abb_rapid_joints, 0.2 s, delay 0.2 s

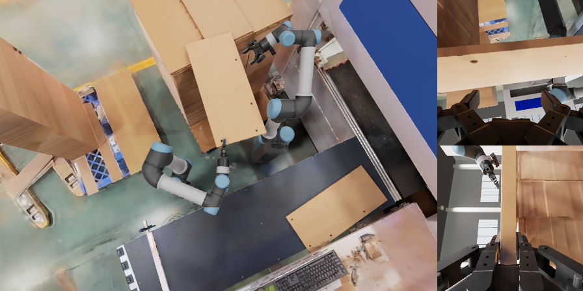R joints -265 -101 100 1 -19 -90, -83 -27 487, -88 47 0, 0 0 -100, 18. L joints -266 -82 56 -27 -39 56, -497 320 572, 2 -87 -50, 98 -7 16, 85. Camera 196 -194 1941, -18 8 -98, 42 91 0
T_ROB_R: MoveAbsJ [-265.4,-101.2,100.2,0.5,-19.2,-89.5], vmax, fine, tool0;
T_ROB_R: g_MoveTo 17.6;
T_ROB_L: MoveAbsJ [-265.8,-82.4,56.4,-26.5,-38.7,56.3], vmax, fine, tool0;
T_ROB_L: g_MoveTo 84.7;

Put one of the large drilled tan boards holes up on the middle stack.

T_ROB_R: g_MoveTo 0.0;
T_ROB_L: MoveAbsJ [-265.1,-84.0,56.4,-32.1,-44.1,51.8], vmax, fine, tool0;
T_ROB_L: g_MoveTo 85.0;
